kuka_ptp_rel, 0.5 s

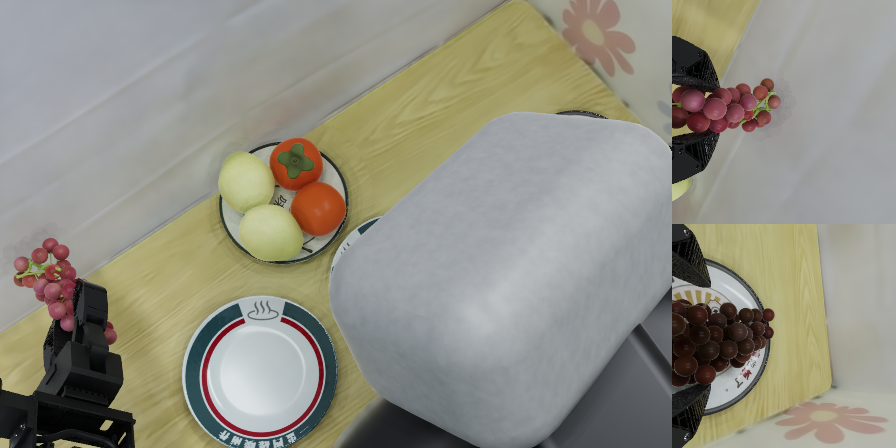R joints 64 -39 -17 -117 -44 1 3, 241 -401 40, 76 11 -64, 6 -99 -9, 92. L joints 34 18 21 -139 78 41 30, 387 263 170, 82 -15 -56, 23 -80 55, 37. Camera 65 112 1035, 27 -16 -95, -51 -86 0

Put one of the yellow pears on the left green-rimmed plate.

R: PTP_REL {A1 10.16, A2 -0.99, A3 -5.25, A4 -16.48, A5 3.84, A6 6.44, A7 -5.51}
R: GRIP(92.4)
L: GRIP(0.0)
